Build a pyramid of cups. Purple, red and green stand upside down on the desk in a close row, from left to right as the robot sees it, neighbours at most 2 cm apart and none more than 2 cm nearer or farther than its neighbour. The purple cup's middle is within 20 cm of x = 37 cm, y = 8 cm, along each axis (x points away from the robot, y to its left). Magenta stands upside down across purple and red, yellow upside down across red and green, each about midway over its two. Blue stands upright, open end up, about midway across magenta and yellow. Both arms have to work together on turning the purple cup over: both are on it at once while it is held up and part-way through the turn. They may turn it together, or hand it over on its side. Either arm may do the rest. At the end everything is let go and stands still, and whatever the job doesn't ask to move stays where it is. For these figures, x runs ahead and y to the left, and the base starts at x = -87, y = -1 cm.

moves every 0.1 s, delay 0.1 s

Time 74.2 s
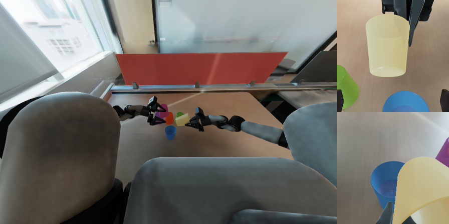C546 R524616338406534505504498600005e615559269 L496605344595532500499501400083e415548273

R490494493500500512500 L499509496499499488500
R492495495500500510500 L503506497500500490500
R493494496500500510500 L502503499501500489500
R492493495500500510500 L501505500500499489500
R493496494499500509500 L503507497499500491500
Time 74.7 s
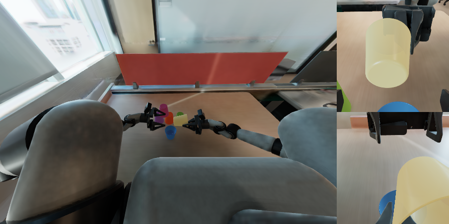C546 R520613334401514505505499600005e613566266 L495609341599511500500500400083e417558272

R496498497500500505500 L502502500500500494500
R497498499500500504500 L502499502501499497500
R498496500501500504500 L502498503501499497500
R497497499500500504500 L503498503501499497500
R497497498500500504500 L504500502501499497500
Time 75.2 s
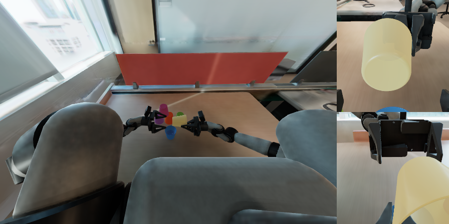C546 R518612333400505505505500600005e612570265 L497611340600504499499499400083e419564271

R497497498500500504500 L504501502500499497500
R498498499500499503500 L503500502
L501498503
R500498501 L499497503
R500498501 L499497503
